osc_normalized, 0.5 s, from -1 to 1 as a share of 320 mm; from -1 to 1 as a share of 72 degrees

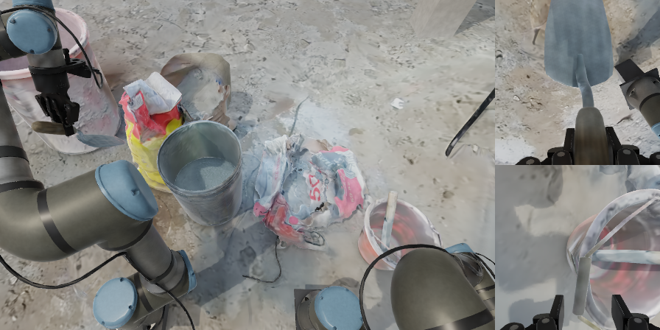R 106 -672 283, 44 15 -89, 88 12 45, 48. L 399 461 613, -42 6 -90, -40 -91 13, 30. Camera -97 -43 1245, 54 0 -84, 3 -100 1

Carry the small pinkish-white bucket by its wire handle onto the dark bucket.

[0.071, 0.021, -0.151, -0.001, -0.001, 0.013, 0.48, 0.000, 0.000, 0.000, 0.000, 0.000, 0.000, 1.00]
